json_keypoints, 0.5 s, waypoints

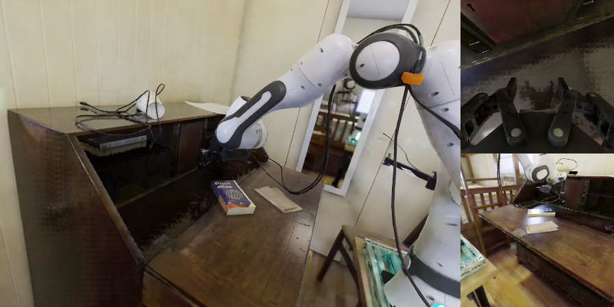R 725 -204 61, 45 -15 -88, -38 -92 -4, 64. Camera 341 583 428, 32 -89 -32, -91 -39 17
{"arm": {"points": [671.3, -186.7, 166.8, 740.9, -165.8, 62.5, 708.9, -242.9, 59.2]}}

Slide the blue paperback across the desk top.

{"arm": {"points": [623.7, -193.1, 165.0, 679.4, -188.3, 50.8, 621.7, -249.2, 50.9]}}
